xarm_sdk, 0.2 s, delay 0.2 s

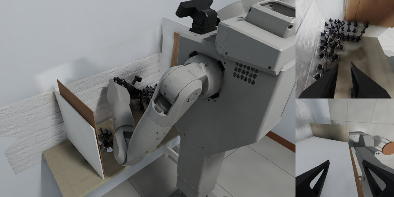R 273 -315 409, 0 2 -100, -100 1 0, 90. L 527 -15 171, -5 -74 -67, -100 7 0, 32. Camera -420 715 965, 63 -53 -56, -65 -76 0
right.set_servo_cartesian([273.0, -315.3, 409.5, -179.8, 1.2, -90.6])
right.set_gripper_position(846)
left.set_servo_cartesian([526.5, -15.5, 170.8, 179.8, -48.0, -93.8])
left.set_gripper_position(307)

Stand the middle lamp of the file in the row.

right.set_gripper_position(844)
left.set_servo_cartesian([546.4, -76.8, 182.2, 180.1, -47.8, -97.3])
left.set_gripper_position(303)
